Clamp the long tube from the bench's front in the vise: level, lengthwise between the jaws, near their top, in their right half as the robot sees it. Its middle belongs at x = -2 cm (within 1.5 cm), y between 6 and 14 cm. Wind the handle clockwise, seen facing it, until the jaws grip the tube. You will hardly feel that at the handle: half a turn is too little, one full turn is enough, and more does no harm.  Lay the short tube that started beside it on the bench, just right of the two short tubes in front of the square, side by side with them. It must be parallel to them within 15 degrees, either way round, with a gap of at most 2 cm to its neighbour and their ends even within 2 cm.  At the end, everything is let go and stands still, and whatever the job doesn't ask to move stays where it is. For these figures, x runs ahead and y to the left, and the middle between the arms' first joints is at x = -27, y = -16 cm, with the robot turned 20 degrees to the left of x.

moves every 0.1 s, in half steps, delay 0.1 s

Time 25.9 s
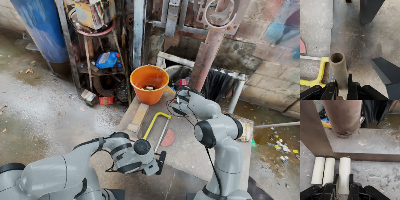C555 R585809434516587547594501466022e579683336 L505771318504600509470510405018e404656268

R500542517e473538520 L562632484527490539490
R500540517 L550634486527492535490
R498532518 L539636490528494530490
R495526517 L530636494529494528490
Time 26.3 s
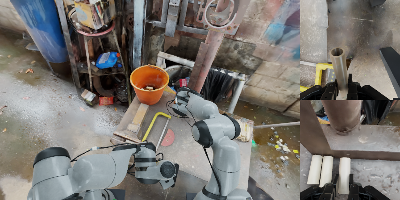C555 R585812434515587547594502466022e577685337 L513789316489597523469518407018e433649276

R497522516 L516638498529496528490
R499520515 L509640501531498527490
R502520512499502498514 L496640506532502529490
R502520512499502498505 L486638509534504530490
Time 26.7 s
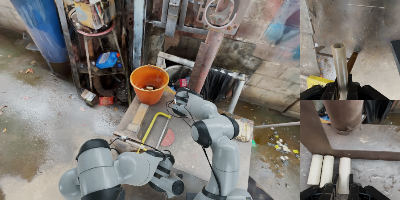C555 R585812434515587547594501467022e576686337 L517810316478590537465528411018e463654284

R502518510499502496505e483522512 L471636515538506533490
R502514510e483520511 L462636518539508533490
R499492509 L447636523541512536490e653642487
R496474508 L436636528541516538490e642658476
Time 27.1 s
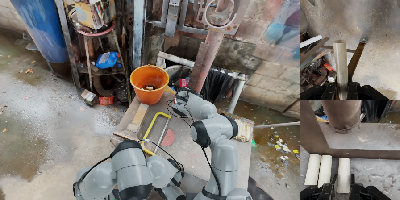C555 R585813434516587547594501466027e575686338 L512835318466578553453535419018e490674289

R493450498 L419632534538518541490
R493428486 L407626536536518542490
R486402467 L395614540532520542490
R482386449 L390600542530522542490
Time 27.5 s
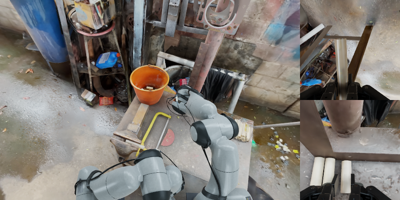C555 R584808435517587547594500466027e575684336 L500854324458562566438534429018e506695288

R482388438 L383582542524522542490
R483398434 L381568543519522542490
R489422440 L383550542515520541490
R494444449 L386538539510520541490
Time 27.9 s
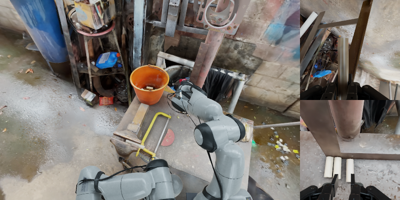C555 R581793430517586548594501465027e577675329 L477870333453544577423523440017e514721286

R499470462 L403520533507516536490
R503486473 L422512526505512530490
R505496479 L452502513502510523490
R505498483e495494491 L476500504501506515490
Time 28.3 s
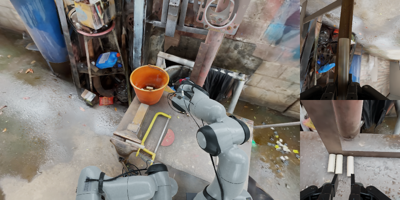C555 R580787426517586548594501466027e577670325 L456874341450530581415505447017e515737286

R505498485e493494492 L505498492
R505494490 L526500484
R502490499 L537500480500502494533
R498490501 L539500479499502492533
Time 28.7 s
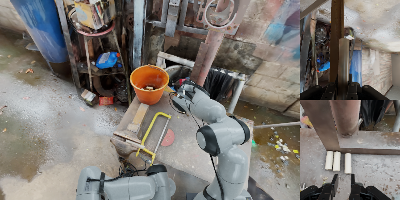C555 R581788424517587546594500466027e577670324 L450874344450526582414499448017e514741286

R497494499 L539500479499502492533
L547496489503502490522
L552490503505502490509
R504502499 L550486516507502491500
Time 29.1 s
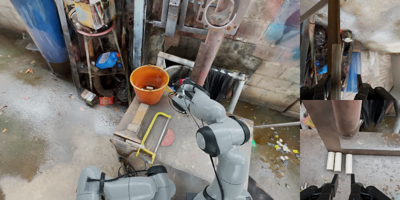C555 R580787424517587547594500466027e576670324 L449876339450528582414497448050e514741285

L543486519505500492500
L528488518504500494500
L511490513
L496496508
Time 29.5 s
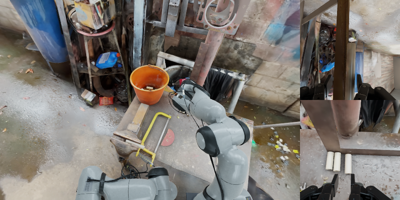C555 R580787424517587547594500466027e576670324 L456874341452528583414502450050e515739282

L489500500
L489500500
L489500500
L491502499
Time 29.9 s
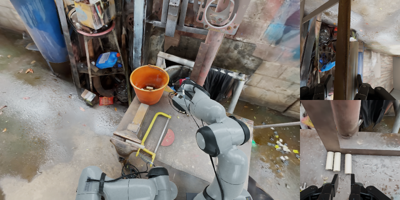C555 R580787424517587547594500466027e576670324 L456874341452528583414502449050e515739282

L502496482
L516492467
L529484445
L543474429
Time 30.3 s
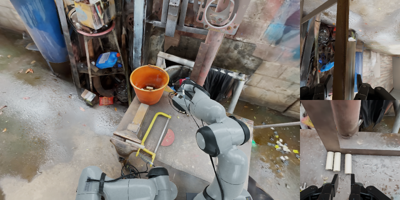C555 R580787424517587547594500466027e576670324 L455874339451528582414502448050e515738282

L548468434
L545466443
L532472465
L519476482
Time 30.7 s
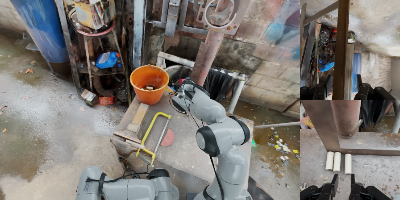C555 R580787424517587547594500466027e576670324 L460873330451529582415503448050e515735279

L510482492
L505484496
L505484496
L508486497
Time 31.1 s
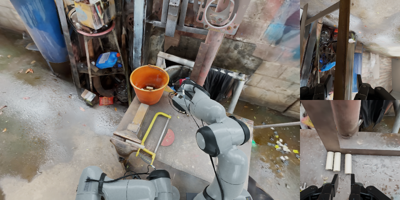C555 R580787424517587547594500466027e576670324 L461872329451529582414503448050e515734278

L507488495
L509490495
L505494496
L503496497
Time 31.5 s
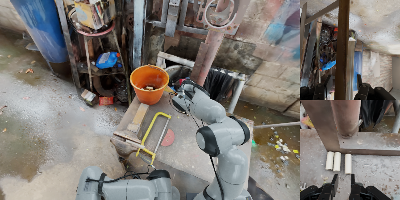C555 R580787424517587547594500466027e576670324 L462870329451528583414502449050e515733278

hold
hold
hold
hold
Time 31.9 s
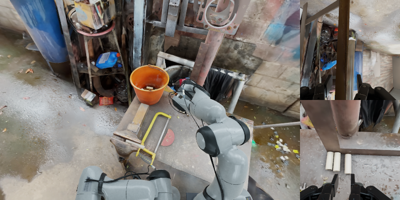C555 R581787424517587547594500466027e576670324 L462870328452528583414501449050e515733278

hold
hold
hold
hold
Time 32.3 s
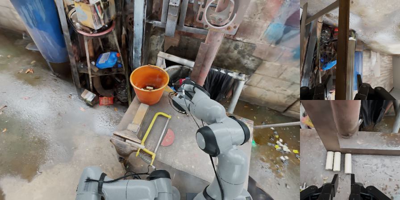C555 R580787424517587546594500466027e576670324 L462870328452528583414501449050e515733278

hold
hold
hold
hold
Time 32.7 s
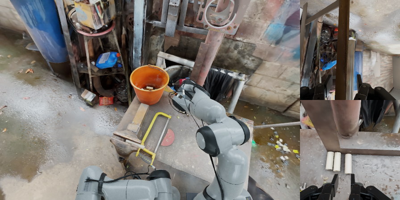C555 R580787424517587547594500466027e576670324 L462870328452528583414501449050e515733278

hold
hold
hold
hold
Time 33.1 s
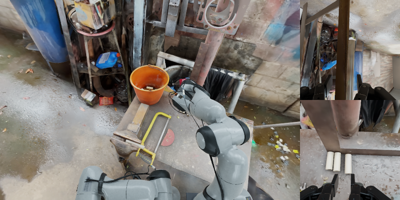C555 R580787424517587547594500466027e576670324 L462870328452528583414501449050e515733278

done
